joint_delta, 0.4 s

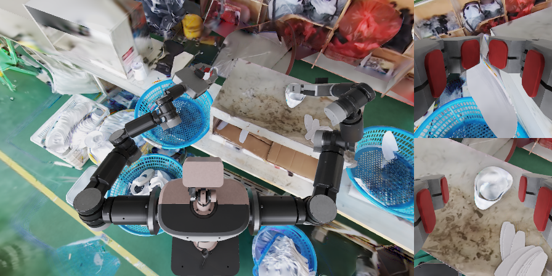R joints 6 69 -122 91 48 -125 -144, 545 -462 197, 67 0 -74, 0 -100 0, 106. L joints -162 -103 158 -61 -17 51 -31, 727 -33 123, 78 -48 -40, -61 -74 -29, 8. Camera -165 -9 1028, 47 0 -88, 0 -100 0

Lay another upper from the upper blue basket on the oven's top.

R500500500500500500500499 L504479492526498475495499
